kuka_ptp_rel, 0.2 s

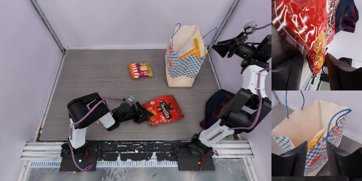R joints -35 98 84 6 -75 -4, 442 -411 331, 76 65 -3, 65 -76 -7, 40. L joints -55 115 28 65 12 -86, 184 -76 28, 36 -86 -38, 16 -34 93, 44. Camera -115 -6 855, 50 1 -87, -1 -100 -1

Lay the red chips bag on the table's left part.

R: GRIP(39.9)
L: PTP_REL {A1 0.16, A2 0.09, A3 0.15, A4 -0.17, A5 0.53, A6 -0.08}
L: GRIP(39.6)
